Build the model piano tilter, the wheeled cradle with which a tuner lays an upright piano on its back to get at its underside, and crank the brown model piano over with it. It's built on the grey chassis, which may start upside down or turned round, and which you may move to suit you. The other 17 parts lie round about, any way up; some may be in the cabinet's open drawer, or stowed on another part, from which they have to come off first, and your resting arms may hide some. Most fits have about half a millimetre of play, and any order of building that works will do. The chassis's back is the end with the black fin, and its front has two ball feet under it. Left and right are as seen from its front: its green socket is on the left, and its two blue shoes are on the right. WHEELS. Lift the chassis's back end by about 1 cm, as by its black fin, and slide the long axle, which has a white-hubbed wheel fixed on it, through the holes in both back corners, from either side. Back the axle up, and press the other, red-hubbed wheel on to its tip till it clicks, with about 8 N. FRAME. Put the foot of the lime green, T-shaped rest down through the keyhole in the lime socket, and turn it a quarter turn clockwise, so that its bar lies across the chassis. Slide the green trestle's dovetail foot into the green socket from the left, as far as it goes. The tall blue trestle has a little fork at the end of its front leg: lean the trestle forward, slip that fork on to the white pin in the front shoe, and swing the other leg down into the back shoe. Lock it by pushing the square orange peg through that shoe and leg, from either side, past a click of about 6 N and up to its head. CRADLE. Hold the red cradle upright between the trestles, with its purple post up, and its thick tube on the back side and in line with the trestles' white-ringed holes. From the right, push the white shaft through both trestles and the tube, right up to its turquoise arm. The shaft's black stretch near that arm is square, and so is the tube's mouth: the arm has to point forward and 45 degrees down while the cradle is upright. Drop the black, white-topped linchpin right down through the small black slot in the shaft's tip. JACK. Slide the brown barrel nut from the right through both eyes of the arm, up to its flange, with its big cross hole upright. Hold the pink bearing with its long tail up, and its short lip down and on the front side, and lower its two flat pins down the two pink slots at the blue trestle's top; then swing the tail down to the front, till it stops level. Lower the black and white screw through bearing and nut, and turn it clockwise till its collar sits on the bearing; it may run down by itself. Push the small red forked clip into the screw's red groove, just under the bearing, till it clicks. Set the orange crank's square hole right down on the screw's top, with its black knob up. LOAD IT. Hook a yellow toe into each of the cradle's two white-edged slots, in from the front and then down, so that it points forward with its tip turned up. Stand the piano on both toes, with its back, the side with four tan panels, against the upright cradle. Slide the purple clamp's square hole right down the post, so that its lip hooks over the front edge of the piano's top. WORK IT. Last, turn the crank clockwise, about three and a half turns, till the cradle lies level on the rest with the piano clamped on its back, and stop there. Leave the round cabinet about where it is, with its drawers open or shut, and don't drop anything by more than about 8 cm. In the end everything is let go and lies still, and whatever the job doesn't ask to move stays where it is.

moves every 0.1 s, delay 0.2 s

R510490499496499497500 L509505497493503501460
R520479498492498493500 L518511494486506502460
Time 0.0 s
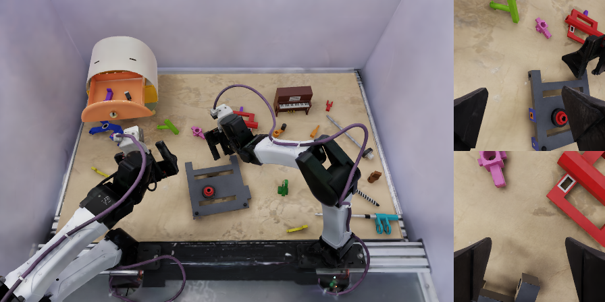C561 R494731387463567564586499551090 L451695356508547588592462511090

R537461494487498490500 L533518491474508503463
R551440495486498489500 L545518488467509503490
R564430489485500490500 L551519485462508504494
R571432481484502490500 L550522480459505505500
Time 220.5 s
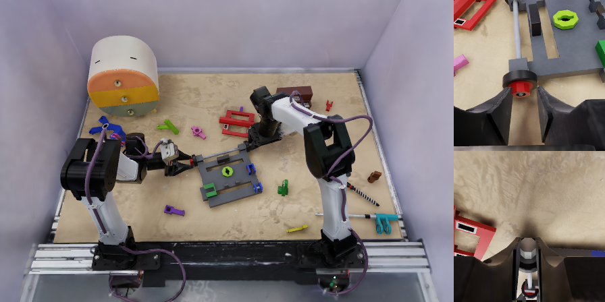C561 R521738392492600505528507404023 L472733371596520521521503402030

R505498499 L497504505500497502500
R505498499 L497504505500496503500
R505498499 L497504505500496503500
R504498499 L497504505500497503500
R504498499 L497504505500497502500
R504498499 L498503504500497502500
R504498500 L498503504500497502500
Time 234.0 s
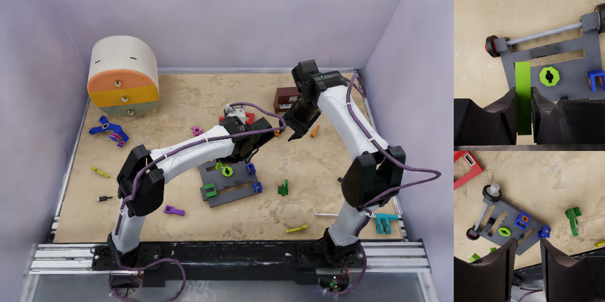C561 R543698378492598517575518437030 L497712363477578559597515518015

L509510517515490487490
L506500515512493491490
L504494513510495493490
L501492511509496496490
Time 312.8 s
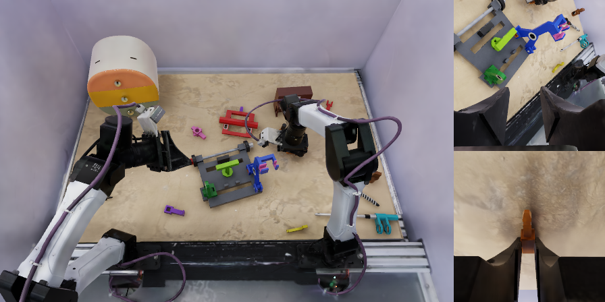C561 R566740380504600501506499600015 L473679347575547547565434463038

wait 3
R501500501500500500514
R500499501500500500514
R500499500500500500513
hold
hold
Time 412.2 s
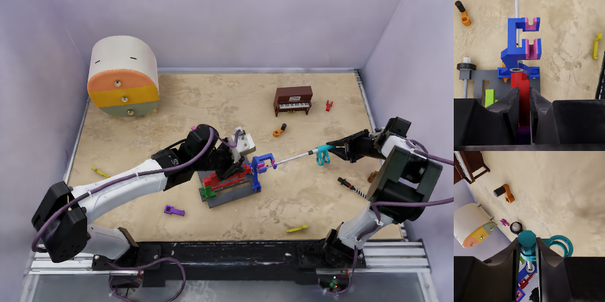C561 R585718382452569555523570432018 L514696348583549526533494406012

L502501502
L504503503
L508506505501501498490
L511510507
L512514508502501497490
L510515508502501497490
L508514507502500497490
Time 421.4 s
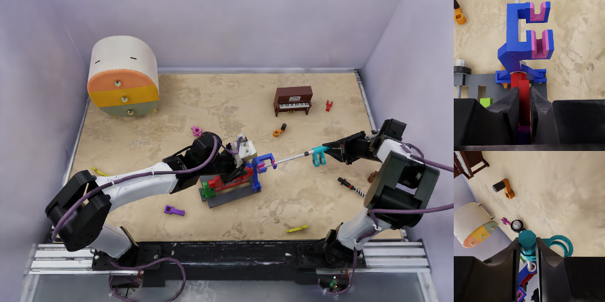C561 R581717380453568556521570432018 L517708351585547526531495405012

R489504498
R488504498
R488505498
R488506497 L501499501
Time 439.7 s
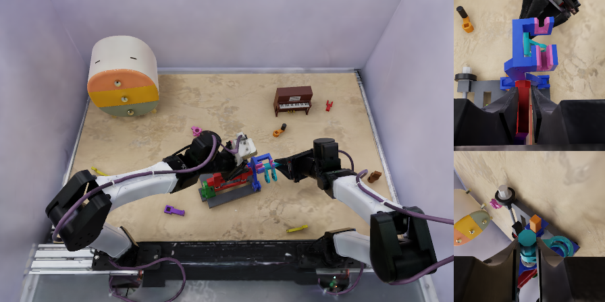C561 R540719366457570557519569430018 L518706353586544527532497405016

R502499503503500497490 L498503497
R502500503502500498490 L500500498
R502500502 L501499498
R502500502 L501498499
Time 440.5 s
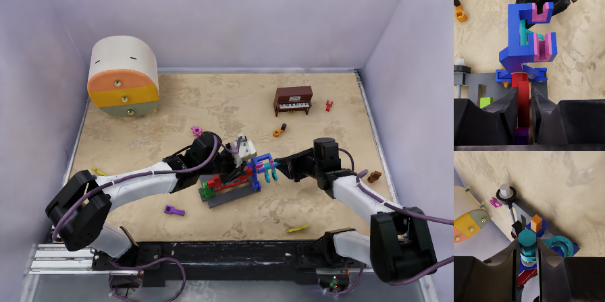C561 R540719366456569558522571433018 L517708352584547526532495405015

R502501502
R502501502
R501501502
R502501501
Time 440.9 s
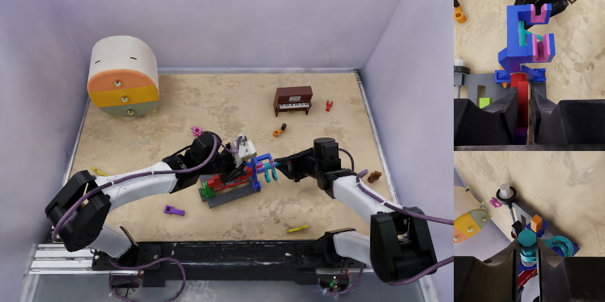C561 R540719366456569558522571433018 L517708351584547526532494405015

R501501502
R501501501
R501501501
R501501501
R501500501
R501500501
R498500500
R495500499
R494500499
R494500499
R492500498499500500490
R491500498
R488499497
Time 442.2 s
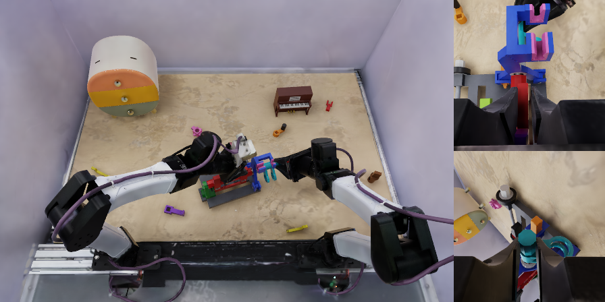C561 R539719367459569559523571433018 L517707352585547526532495405015

R500500500500500500490
R500500500
R502500501 L499502499
L499502500
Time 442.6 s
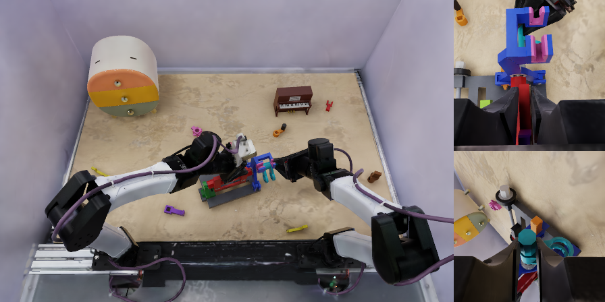C561 R538719367460569560523571433018 L517707352585546526531495405015

L499502500
R499500499 L499502500
R496500498 L499502499
R495500498500498501490 L499502499
R493500498 L499502500
R491499497499497502490 L499502500
R490499497499497502490 L499502500
R489499496499497502490 L499502500
R487499495499496503490 L499502500
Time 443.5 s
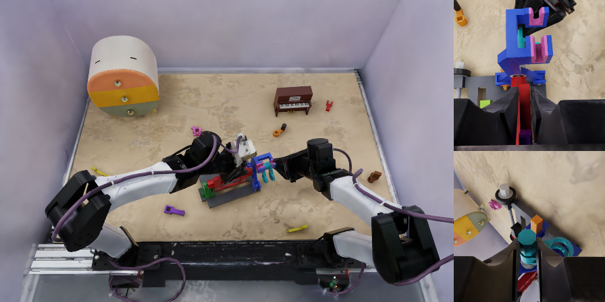C561 R537719367460569560523571433018 L517707352585546526531495405015

R487499495499496503490 L499502500
R490500496498497503490 L499502500
R492499496498497502490
R493499496499497502490
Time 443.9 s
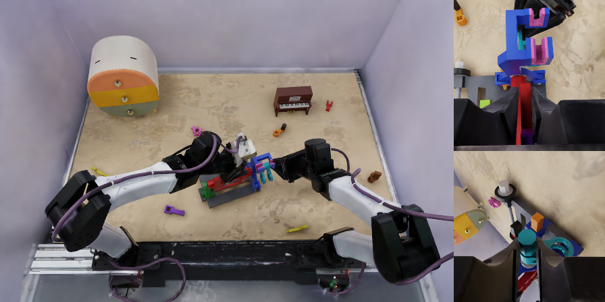C561 R536719366459569559523571433018 L517707352585546526531495405015

R493499497499497502490
R493499497499497502490
R493499497499497502490
R494499497499498502490
R495499497499498502490
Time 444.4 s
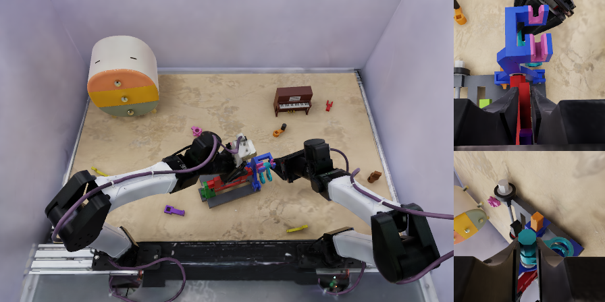C561 R535720366458569559523571433018 L517707351585546525531494405015

R496499498
R498499498
R498499498
R498499498
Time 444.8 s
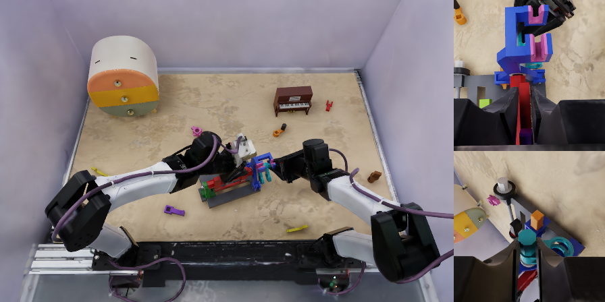C561 R534720366458569558523571433018 L517707351585546525531494405015

R499499499
hold
L500500500500500500514
L500500500500500500514
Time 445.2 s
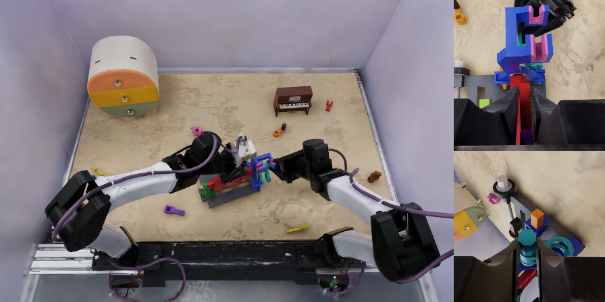C561 R534719365457569558523571433018 L517707351585546525531494405015

L500500500500500500511
hold
hold
hold
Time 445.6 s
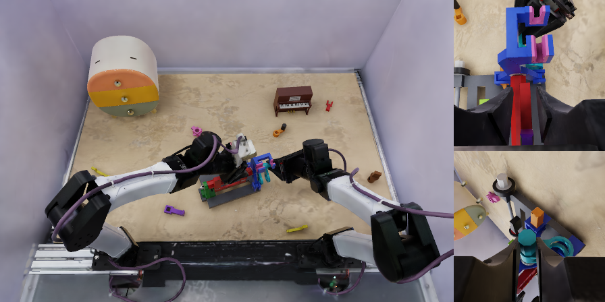C561 R534719365456569557523571433018 L517707351585547525531494405029

L502494500
L504487499
L504475502498500500500
L505461506498499499500
L496451512490499497500
L484453514481499497500
L463462511469495497471
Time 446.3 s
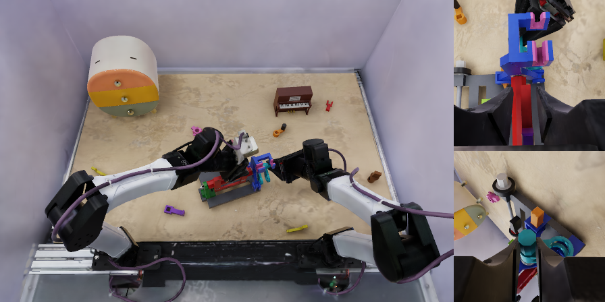C561 R534719365456569557523571433018 L518703352584548524532493405029

L450471504461491497471
L442485485457484499481
L439489470456477501500
L438490460460470502500
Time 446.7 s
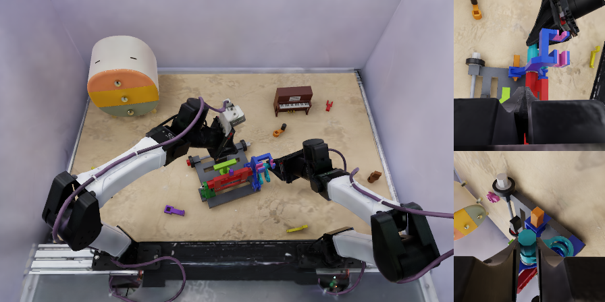C561 R534719365456569557523571433018 L505692361583552521543467416000

L437492458463465504500
L435502458466461506500
L433511460466457509500
L433520462468454511500
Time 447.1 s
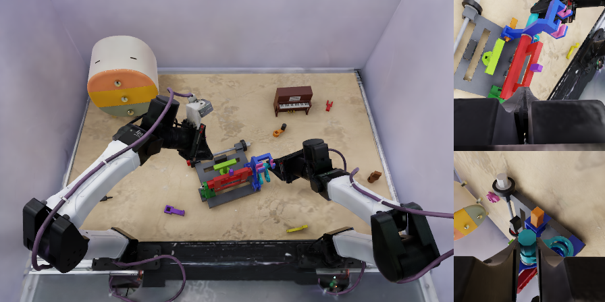C561 R534719365456569557523571433018 L489687353576559527561447441000

L433523464469453512500
L440540467469456513500
L447554470469460514500
L477572482472481513500
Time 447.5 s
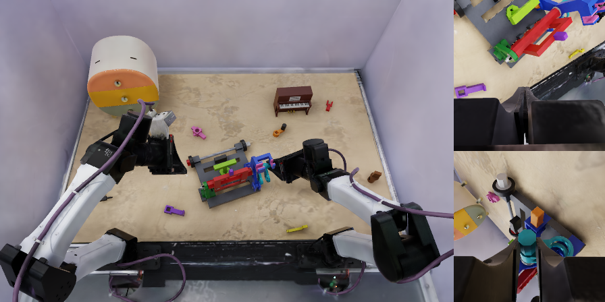C561 R534719365456569557523570433018 L470689343558572538581443486000

L503579495477500510500
L523572508485515505500
L534564518492521500500
L535548520499522496500
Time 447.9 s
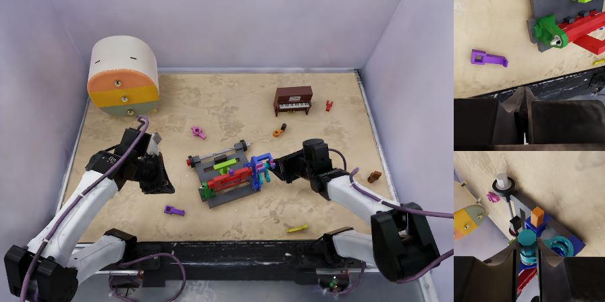C561 R534719365456569557523570433018 L462710337541588525588455517000

L534533520503520493500
L530525516504515493500
L526522511503511494500
L522517508502507495500
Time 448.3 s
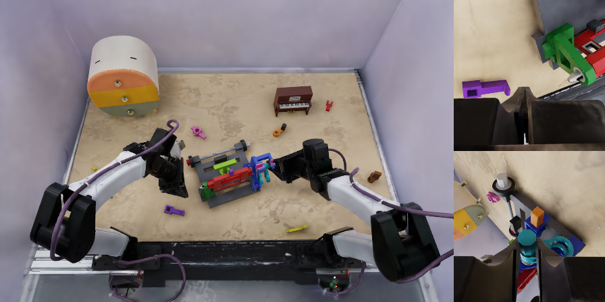C561 R534719365456569557523570433018 L470728341542590509590457505000

L518514505501505496500
L512509502500503497500
L508505499500503498500
L505503497
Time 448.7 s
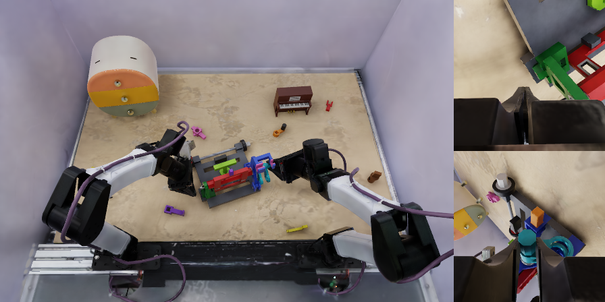C561 R534719365456569557523570433018 L476733344545589509589454499000

L504502496
L503503495
L503503495
L502503495
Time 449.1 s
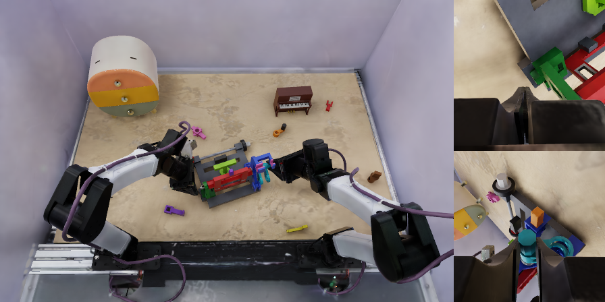C561 R534719365456569557523570433018 L477733344546588510589454498000

L502502496
L501501498
hold
hold
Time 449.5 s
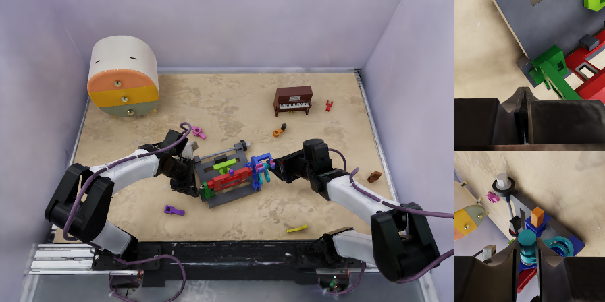C561 R534719365456569557523570433018 L477734343547588508588453497000

hold
L501500501
L502500502
L504500503
L506499504501499500500
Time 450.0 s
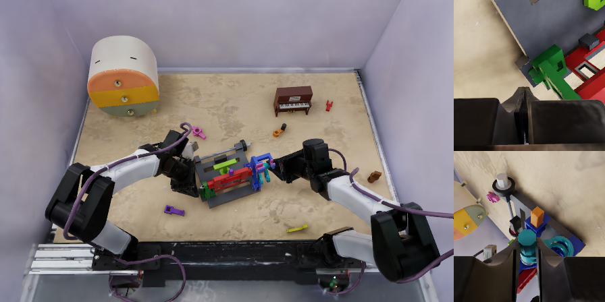C561 R534719365456569557523570433018 L477734343547588507588453497000

L507498506
L507497508
L505497508502497499500
L504496509501497499500
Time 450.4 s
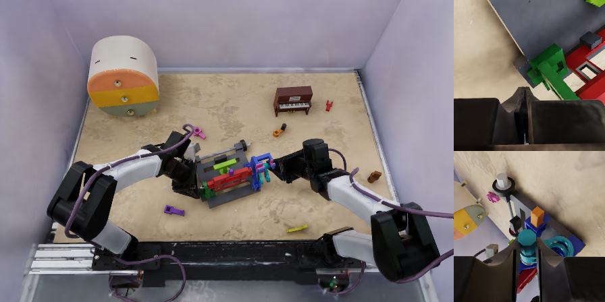C561 R534719365456569557523570433018 L478735342547588506588453496000

L503495509502497499500
L503495508501497499500
L503495508501497499500
L503495508501497499500
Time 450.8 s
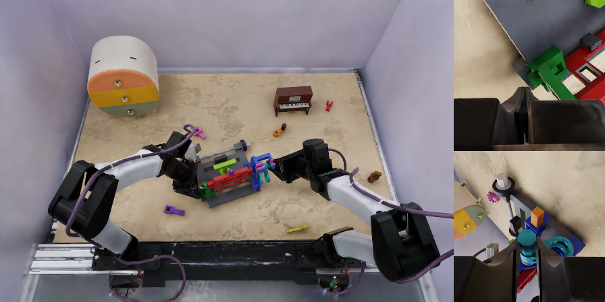C561 R534719365456569557523570433018 L479735342547588506588453496000

L502496506
L501498504
hold
hold
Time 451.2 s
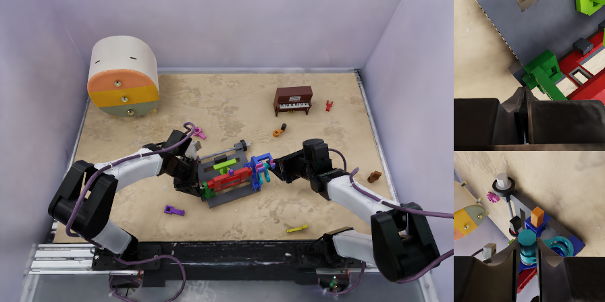C561 R534719365456569557523570433018 L480734344548588507588452497000

hold
R496499497499498502490 L503498503501500499500
R492498494499496503490 L506496505502501497500
R489497492498495504490 L511493508504501495500
R488497490498494505490 L513491510504501493500
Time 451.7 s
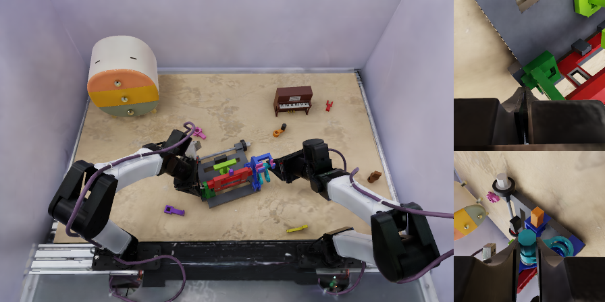C561 R534719365456569557523570433018 L480734344548587508588452498000

R486496489497493506490 L515490509504501493500
R486496488497493506490 L515490509504501493500
R484495487497492507490 L513491507504501494500
R483495486496491508490 L514491508504502493500
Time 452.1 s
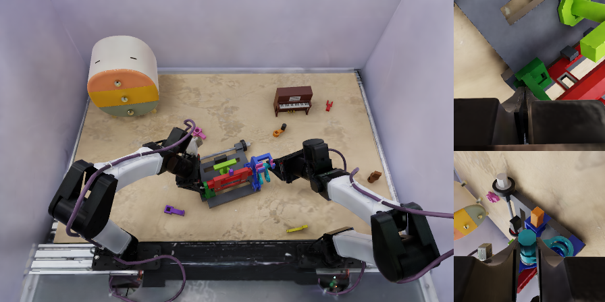C561 R534719365456569557523570433018 L482732347551586511586449497000

R481495484496490508490 L516489509505502492500
R480494483496490509490 L518487511506502491500
R479494482495489509490 L520486512506502490500
R479494482495489509490 L520486512506502490500
R479494482495489509490 L520486511506502490500
R479494482496489509490 L520486512506502490500
R479494482496489509490 L520486511506502490500
R479494483496489509490 L520486512506502490500
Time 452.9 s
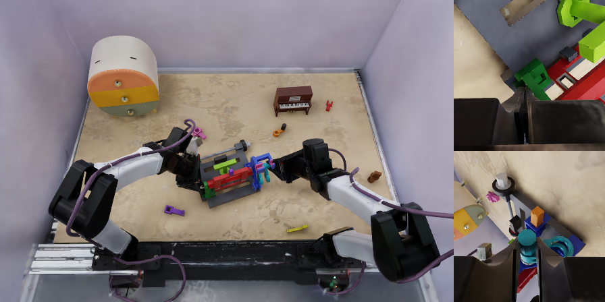C561 R533719365455569557523570433018 L482732347551585511586449497000

R479494482496489509490 L520486512506502490500
R479494483496489509490 L519486511506502491500
R479494483496489509490 L519486511506502491500
R484495486496491508490 L512491508504501494500
R487496489497493506490 L506494506503501496500
R490497491498494505490 L502496503501500498500
R491497492498494505490 L501497503
R494498494498495504490 L499496502
R496498496499496503490 L497495501
R498499498500498502490 L496494500
R499499500500499501490 L495493499
L493492498
L490491497
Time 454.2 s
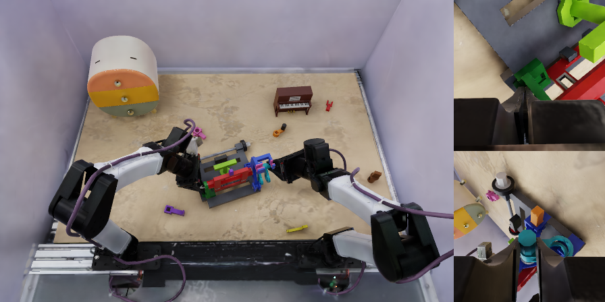C561 R534719365455569556523570432018 L482732347551585511586449497000

R498499499 L489491497
R498499499 L489494496
R498499499 L490497494
R498499499 L490500493
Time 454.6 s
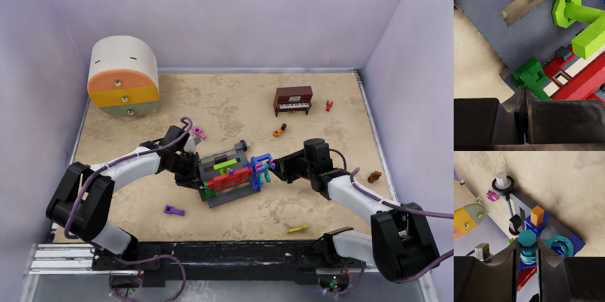C561 R534719365455569556523570432018 L482730348553584512584447497000

R498499499 L490500493
R498499500 L490500493
R498499500 L490500493
L491501493
L493502493
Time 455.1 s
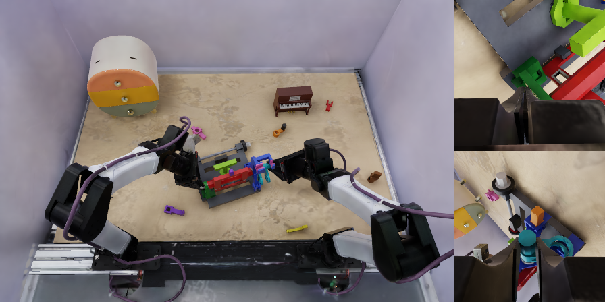C561 R534719365454569556523570432018 L481729348554583513584446496000

L495504493
L497505494
L498504497
hold
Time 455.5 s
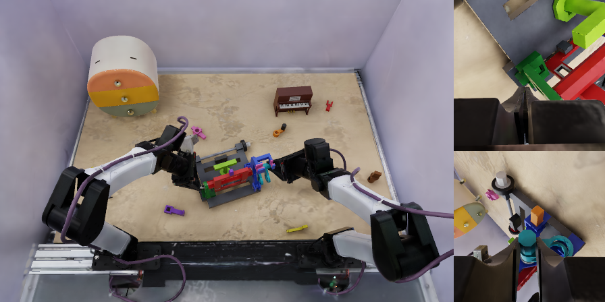C561 R534719365454569556523570432018 L480729346553584511585447496000

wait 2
L498496500
L494490499
L489482498
L485474496500500501500
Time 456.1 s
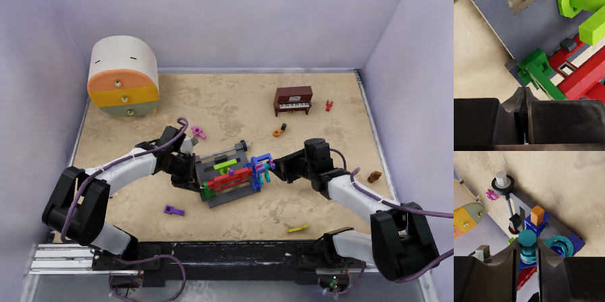C561 R534719365454569556523570432018 L479729346553584511585448496000

L489489493499501503500
L495507490497503505500
L503520493497503505500
L507528495497502506500
